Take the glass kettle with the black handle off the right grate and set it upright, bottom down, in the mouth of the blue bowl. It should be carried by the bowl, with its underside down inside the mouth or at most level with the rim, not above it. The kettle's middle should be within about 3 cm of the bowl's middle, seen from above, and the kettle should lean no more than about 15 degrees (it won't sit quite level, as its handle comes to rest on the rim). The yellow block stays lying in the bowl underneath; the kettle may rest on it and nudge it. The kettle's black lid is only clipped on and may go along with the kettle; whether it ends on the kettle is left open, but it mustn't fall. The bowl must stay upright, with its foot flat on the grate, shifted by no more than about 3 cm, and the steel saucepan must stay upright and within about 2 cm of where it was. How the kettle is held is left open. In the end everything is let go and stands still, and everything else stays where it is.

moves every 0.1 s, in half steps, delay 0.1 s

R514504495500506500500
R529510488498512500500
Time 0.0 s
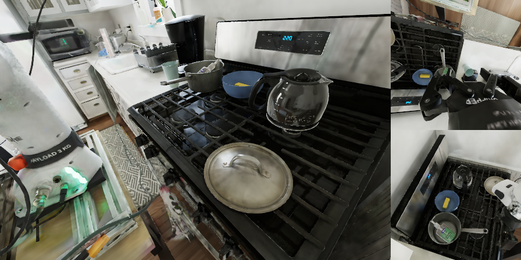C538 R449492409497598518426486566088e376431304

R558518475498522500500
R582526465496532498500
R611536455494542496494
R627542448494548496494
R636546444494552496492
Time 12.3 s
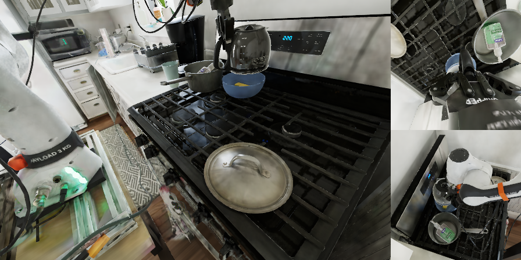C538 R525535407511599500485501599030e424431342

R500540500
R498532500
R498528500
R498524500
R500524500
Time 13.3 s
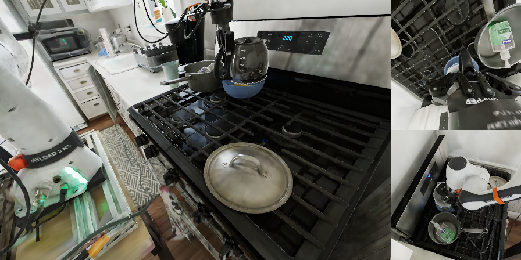C538 R525544407511599499484502599030e427433343

R498508498
R498508498
R498508498
R498508498
R496506498
R496502496
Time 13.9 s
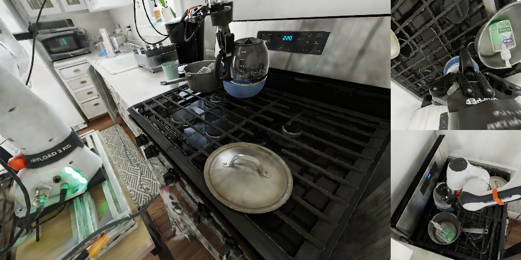C538 R525545407513599500485502599030e428433343

R494500496
R494500494
R494500496
R496498496
R496498498
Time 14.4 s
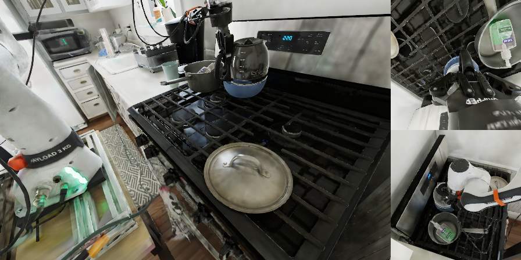C538 R525545407514599501485501599030e427433343

hold
hold
hold
hold
R500498500498500500530
R500498500498500500530
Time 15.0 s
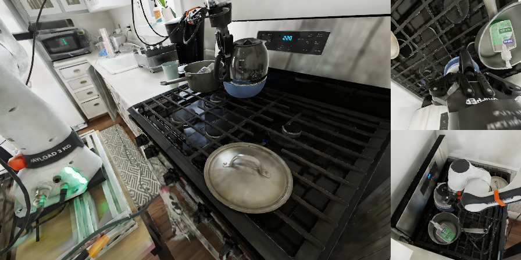C538 R524545407514599501485501599030e427432343

R500498500498500500530
R500500500498500502524
R498506498498500502515
R498510498498500504507
R498512498
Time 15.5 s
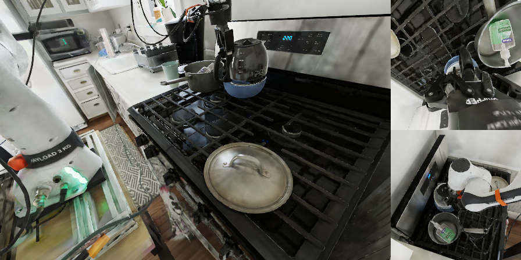C538 R525544407515599501485502599061e426432343

R498510500
R500508502
R502506504
R504504504
R504500504
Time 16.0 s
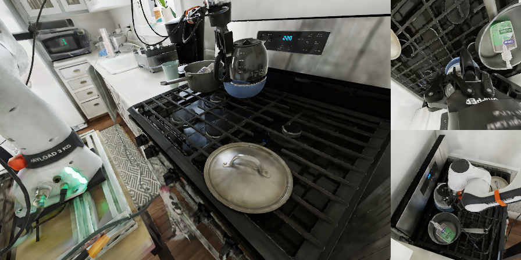C538 R524545406513599500485502599061e426432343

R506498504
R498482502
R490468501
R474440498
R460416496
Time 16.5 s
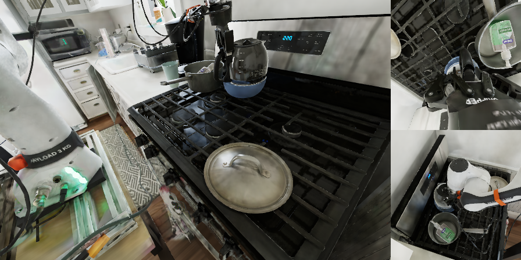C538 R524544407513599499485503599061e426432343

R446390491
R436376490
R432376490
R432384490
R442412492
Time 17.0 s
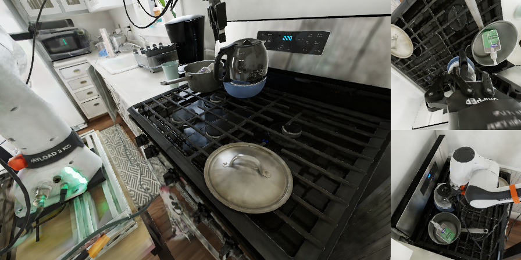C538 R518525406514599498485504599061e416428338

R454438495
R468468498
R478490501
R484500501
R486504501
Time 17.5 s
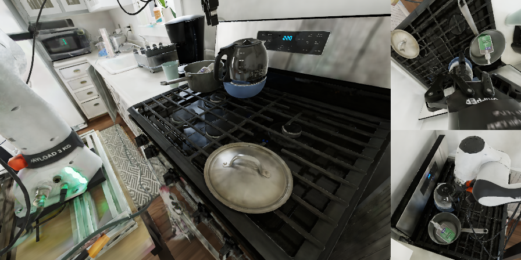C538 R513514405514599498485504599061e410427334

R486504501
R486502503
R488502501
R490502497
R492500496
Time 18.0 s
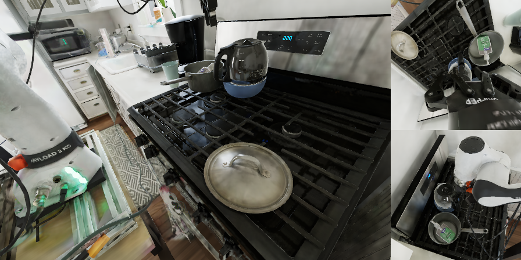C538 R512515406513599499485502599061e409426334

R496500494
R498498496
hold
hold
hold
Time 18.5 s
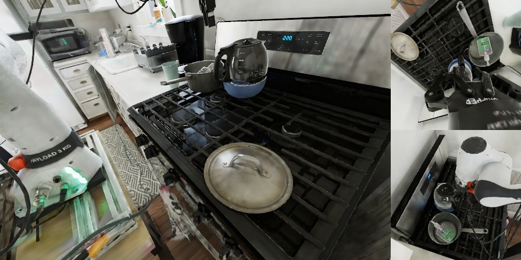C538 R511515405513599500485502599061e408426334

R504502502
R504502502
R504502502
R504500502
R504500502
R504500502
R504500502
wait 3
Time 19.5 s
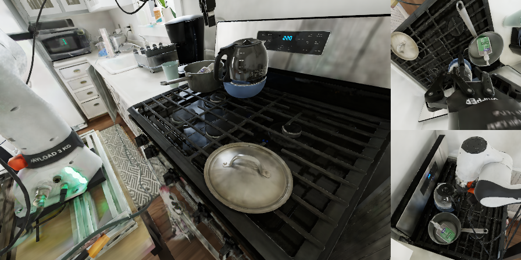C538 R511515405513599500485502599061e408426333

hold
hold
hold
hold
hold
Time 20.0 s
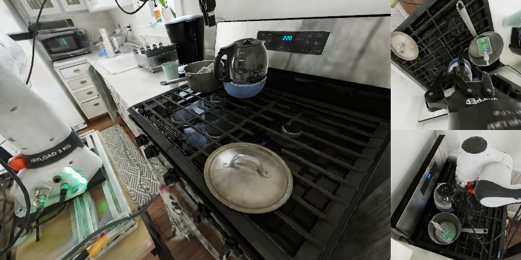C538 R511515405513599500485502599061e408426333

hold
hold
hold
hold
hold
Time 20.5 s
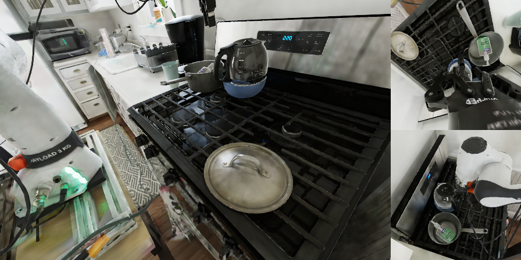C538 R511515405513599500485502599061e408426334

done
